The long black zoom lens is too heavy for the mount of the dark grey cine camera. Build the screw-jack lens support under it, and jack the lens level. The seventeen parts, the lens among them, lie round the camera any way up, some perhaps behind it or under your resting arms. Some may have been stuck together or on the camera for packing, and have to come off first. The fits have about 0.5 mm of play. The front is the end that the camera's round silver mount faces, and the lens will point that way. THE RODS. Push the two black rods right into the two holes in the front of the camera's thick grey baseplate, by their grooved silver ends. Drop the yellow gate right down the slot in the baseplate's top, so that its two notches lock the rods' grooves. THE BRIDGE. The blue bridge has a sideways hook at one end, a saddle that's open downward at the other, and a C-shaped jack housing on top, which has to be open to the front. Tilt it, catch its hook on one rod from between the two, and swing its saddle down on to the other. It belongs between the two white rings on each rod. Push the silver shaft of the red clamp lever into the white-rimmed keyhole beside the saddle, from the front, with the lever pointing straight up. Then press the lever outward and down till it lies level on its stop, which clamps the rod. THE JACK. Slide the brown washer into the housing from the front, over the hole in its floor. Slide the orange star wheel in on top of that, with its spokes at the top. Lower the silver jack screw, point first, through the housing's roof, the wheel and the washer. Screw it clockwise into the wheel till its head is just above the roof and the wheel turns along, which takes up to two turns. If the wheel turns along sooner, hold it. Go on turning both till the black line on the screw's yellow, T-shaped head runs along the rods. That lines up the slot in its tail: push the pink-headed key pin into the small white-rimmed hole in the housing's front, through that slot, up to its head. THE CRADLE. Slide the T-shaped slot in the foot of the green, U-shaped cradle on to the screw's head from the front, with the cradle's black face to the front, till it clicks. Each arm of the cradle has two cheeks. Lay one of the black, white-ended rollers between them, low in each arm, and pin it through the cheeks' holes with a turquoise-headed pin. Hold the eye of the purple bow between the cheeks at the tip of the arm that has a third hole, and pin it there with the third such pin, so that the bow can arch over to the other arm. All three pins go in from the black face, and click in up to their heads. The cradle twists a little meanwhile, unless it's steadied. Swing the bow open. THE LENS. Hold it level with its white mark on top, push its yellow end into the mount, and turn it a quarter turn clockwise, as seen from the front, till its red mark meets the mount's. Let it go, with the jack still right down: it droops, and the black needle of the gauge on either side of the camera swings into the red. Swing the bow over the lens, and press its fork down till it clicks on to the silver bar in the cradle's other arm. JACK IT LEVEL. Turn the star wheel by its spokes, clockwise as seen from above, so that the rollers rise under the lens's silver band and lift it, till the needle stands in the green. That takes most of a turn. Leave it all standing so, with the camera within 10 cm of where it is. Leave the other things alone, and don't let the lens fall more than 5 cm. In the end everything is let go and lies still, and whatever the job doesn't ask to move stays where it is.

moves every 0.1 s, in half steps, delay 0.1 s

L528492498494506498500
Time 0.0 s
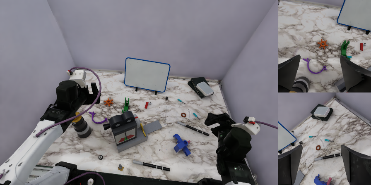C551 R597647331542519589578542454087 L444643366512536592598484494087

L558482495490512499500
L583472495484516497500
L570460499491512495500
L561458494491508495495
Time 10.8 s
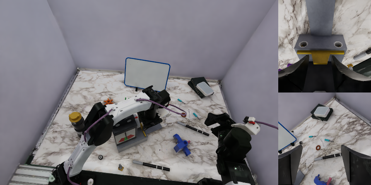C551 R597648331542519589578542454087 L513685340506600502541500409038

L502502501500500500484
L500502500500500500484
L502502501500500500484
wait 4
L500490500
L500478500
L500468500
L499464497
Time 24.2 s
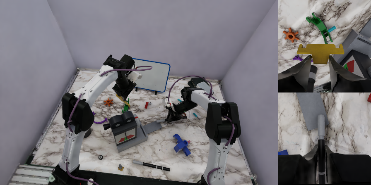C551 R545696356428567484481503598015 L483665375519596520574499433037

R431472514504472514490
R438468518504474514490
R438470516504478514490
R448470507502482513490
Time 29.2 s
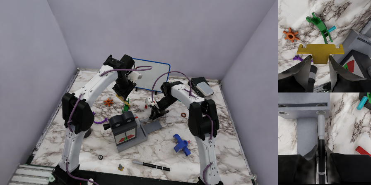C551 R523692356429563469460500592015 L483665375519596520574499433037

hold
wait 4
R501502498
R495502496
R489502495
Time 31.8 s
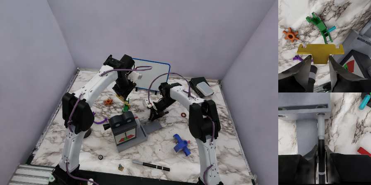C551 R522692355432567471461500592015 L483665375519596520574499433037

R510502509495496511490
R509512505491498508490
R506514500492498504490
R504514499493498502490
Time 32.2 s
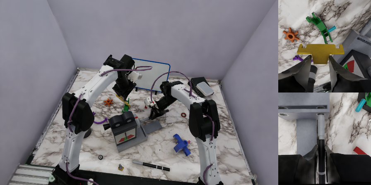C551 R523691356430565469459499591015 L483665375519596520574499433037

R503512503495500503490
R503514503495500503490
R503514503495500503490
R506510502
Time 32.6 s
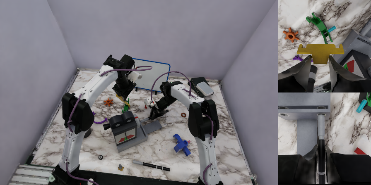C551 R523692356430564468458500591015 L483665375519596520574499433037

R504502501
R502496501
R500494500
R497496501
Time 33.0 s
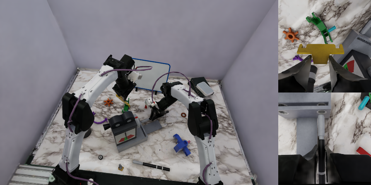C551 R523693356429563467458501591015 L483665375519596520574499433037

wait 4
R498498499
R496496499501502498490
R492496498
R487496496
R490496497
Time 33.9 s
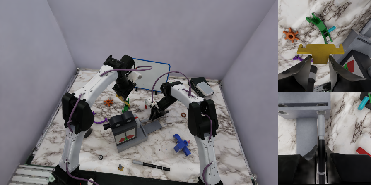C551 R523693356429563468459501591015 L483665375519596520574499433037

R485496495
R482496492
R480496492
R478496489
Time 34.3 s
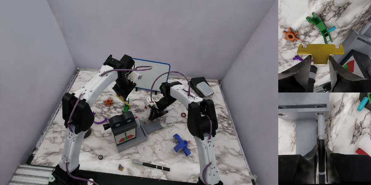C551 R522693356429563468459502591015 L483665375519596520574499433037

R478492489
R474492488
R469492486
R463494484
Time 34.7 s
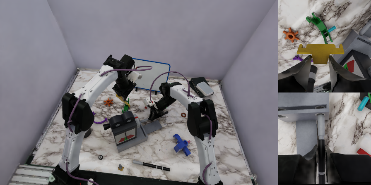C551 R522693355429563468462503592015 L483665375519596520574499433037

R461494484506496502490
R455494482505496504490
R500500500500500500490
hold
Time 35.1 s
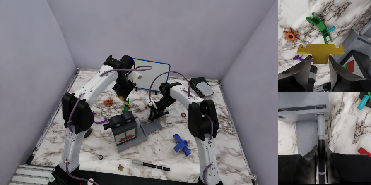C551 R522693355429564469463504593015 L483665375519596520574499433037

hold
R496500501
R496502499
R496502499
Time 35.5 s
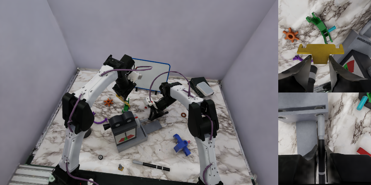C551 R522693356429564470463503593015 L483665375519596520574499433037

R497504497
R497504497
R497504497
R503504499500498500490
R510504503502496501490
R513502504504494501490
R518502503504494499490
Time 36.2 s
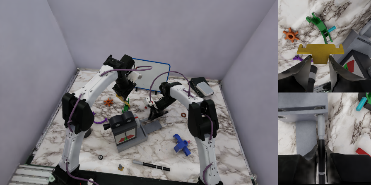C551 R522693356429564469461501592015 L483665375519596520574499433037

R516502503
R514500502
R511500504
R511502504
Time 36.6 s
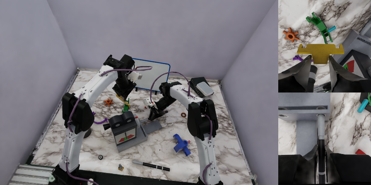C551 R522693355430563468458500591015 L483665375519596520574499433037

R511502504
R511502504
R511502504
R511502504
R510502503
R506502502
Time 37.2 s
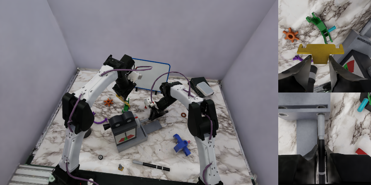C551 R523693356429563468459500591015 L483665375519596520574499433037

hold
hold
hold
hold
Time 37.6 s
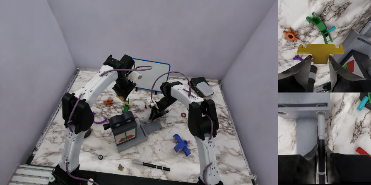C551 R523693356430564468459500591015 L483665375519596520574499433037

hold
hold
hold
R500498500
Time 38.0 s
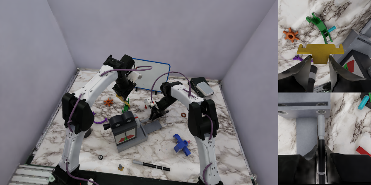C551 R523693356430564468459501591015 L483665375519596520574499433037

R500496500
R498496499
R498494499
R497494501
R499494502
R499494502
R500496500
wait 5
R498496499
R494496498
R490496497
R487496496
R487496496
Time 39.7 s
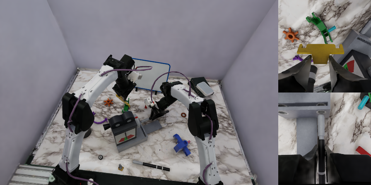C551 R523693356430564468459501591015 L483665375519596520574499433037

R481496494
R477496493
R477496493
R475496492
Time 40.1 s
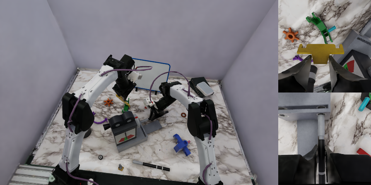C551 R521693355431565468459502591015 L483665375519596520574499433037

R476496490
R474496490
R468496488505498504490
R466496487505498506490
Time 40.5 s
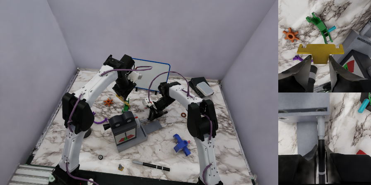C551 R520693354431565468460503592015 L483665375519596520574499433037

R470496489
R474496490
R474494490
R474494490
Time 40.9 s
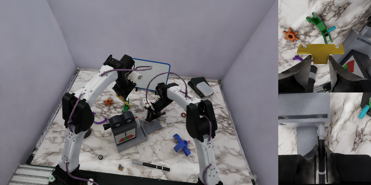C551 R517693353431564468460502592015 L483665375519596520574499433037

R470494489
R468494488
R466494487505498504490
R461494486505498504490
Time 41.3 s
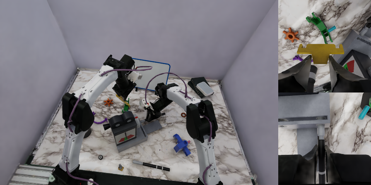C551 R517693353431565469461503592015 L483665375519596520574499433037

R455494482503496505490
R453494481502496507490
R500500500500500500490
R500500500
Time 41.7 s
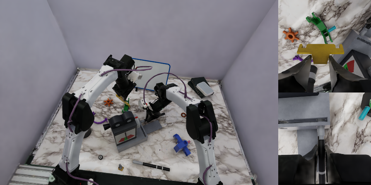C551 R516693353432566469462504592015 L483665375519596520574499433037

hold
R496500501
R482494492500498506490
R467488484498494512490
R453484477497492518490
R441480469495490523490
R427474460493490529490
R414468452491488535490
R404464447490486539490
R395460440489484543490
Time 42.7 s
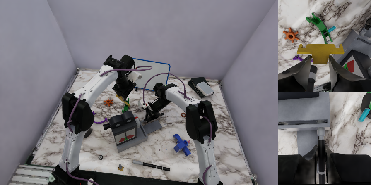C551 R512693351431565468459502591015 L483665375519596520574499433037

R416460448488488538490
R440464458485494533490
R458472468490496526490
R470478476492498520490
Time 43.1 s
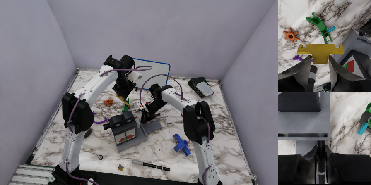C551 R509692350430563467458501591015 L483665375519596520574499433037

R479480481493498517490
R486484485496500513490
R491488489496500511490
R496490492497500510490
R499492496498502508490
R505494497498502506490
R506496500501502504490
R508500500502502501490
R510500501
R510500501
R508500500
R508500500
R508500500
R508500500
R506500500
R506500500
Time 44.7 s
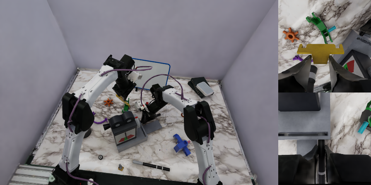C551 R510693350429562467459501591015 L483665375519596520574499433037

R506500500
R506500500
R504500499
hold
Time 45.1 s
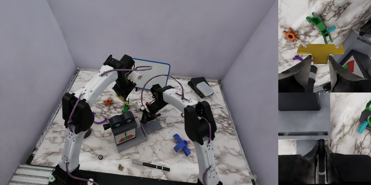C551 R510693350429562468458499591015 L483665375519596520574499433037

hold
R504500499
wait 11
R477488507508498509490
R449476515517496518490
R442472519519496521490
R434476517518496522490
R431480514516496522490
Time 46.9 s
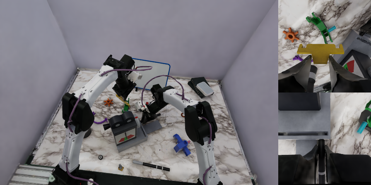C551 R510692350428562469459498591015 L483665375519596520574499433037

R440492498505496516490
R451502483495496509490
R457500470487496508490
R463494459479498508490
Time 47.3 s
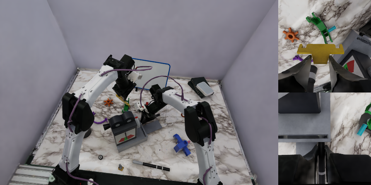C551 R508692349429563469459498591015 L483665375519596520574499433037

R457480463481498513490
R452466466484496518490
R443454480494496525490
R436442497502494532490
